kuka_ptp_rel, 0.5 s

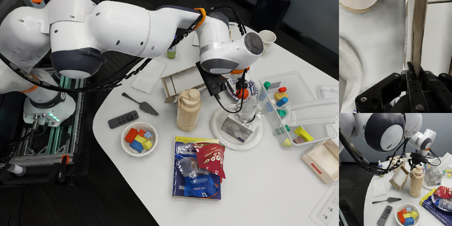R joints -26 47 32 -82 -6 114 -21, 677 38 144, -18 29 -94, -35 87 34, 7. Camera 468 -508 918, 3 46 -88, 100 -6 0

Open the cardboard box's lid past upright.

PTP_REL {A1 -0.22, A2 0.33, A3 0.21, A4 0.40, A5 0.09, A6 -0.17, A7 -0.21}
GRIP(0.0)
